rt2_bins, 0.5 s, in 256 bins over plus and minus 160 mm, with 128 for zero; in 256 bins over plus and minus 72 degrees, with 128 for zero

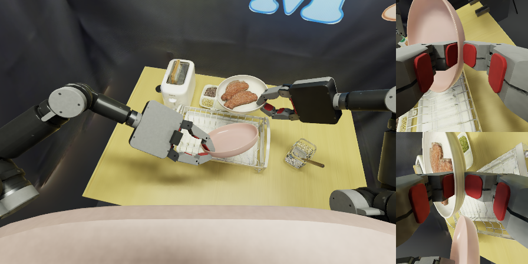R 538 -244 233, 48 56 -68, -45 -51 -74, 7. L 320 -40 238, -14 -81 -57, -84 41 -36, 9. Base. Head 0 62. Camera 79 2 843, 48 0 -88, 0 -100 0

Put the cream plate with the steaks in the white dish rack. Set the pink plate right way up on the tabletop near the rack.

0 93 193 121 128 127 172 239 106 170 116 148 85 91 234 128 128 128 128 128
